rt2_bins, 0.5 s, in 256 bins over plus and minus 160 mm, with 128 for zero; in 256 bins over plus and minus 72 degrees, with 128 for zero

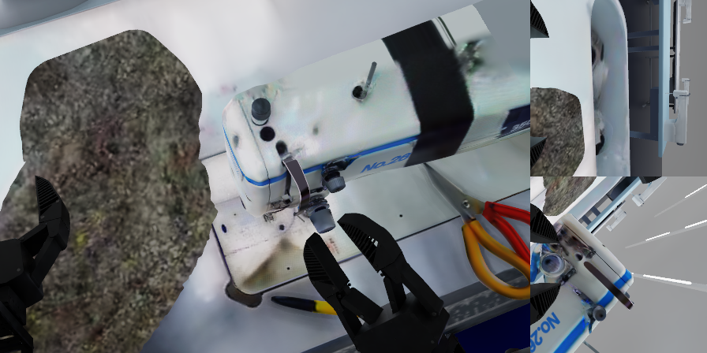R 289 -77 120, 92 27 27, 1 -71 70, 42. L 472 232 106, 95 -13 -29, -13 -99 1, 94. Camera 149 49 762, 33 -12 -94, -36 -93 0

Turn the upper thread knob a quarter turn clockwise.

0 118 119 145 92 128 135 141 128 128 128 128 128 128 0
